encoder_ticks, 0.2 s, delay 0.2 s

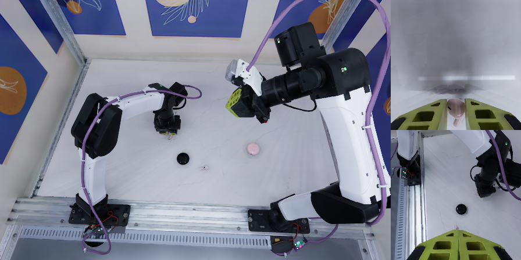R joints 24 82 116 -92 -40 -43, 194 -104 392, 9 76 -65, 99 -16 -5, 0. L joints -33 119 86 -56 0 -33, 326 94 22, 0 0 -100, 2 -100 0, 15. Camera -132 -38 836, 50 3 -86, 4 -100 -1
2324,2978,3365,996,1590,1561,0,1676,3404,3031,1407,2053,1672,15

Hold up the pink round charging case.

2324,2978,3365,996,1590,1561,0,1671,3380,3050,1354,2051,2004,11
